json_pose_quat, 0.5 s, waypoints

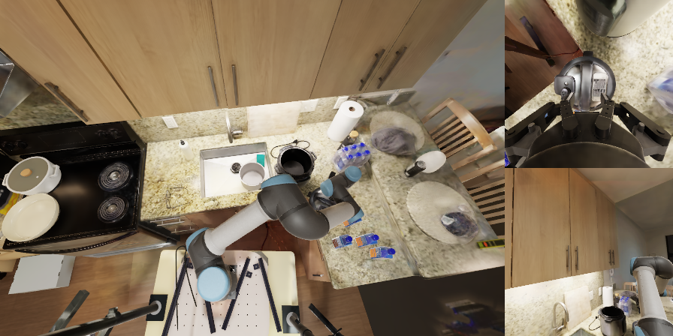R 459 -627 175, 0 -1 -100, 88 -48 0, 55. Camera 36 -145 1347, 45 0 -89, 0 -100 0
{"arm": {"position": [0.459, -0.627, 0.175], "rotation": [0.004, 0.860, 0.510, -0.002], "gripper": 0.055}}

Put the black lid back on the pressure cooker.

{"arm": {"position": [0.450, -0.635, 0.159], "rotation": [0.002, 0.858, 0.514, -0.002]}}
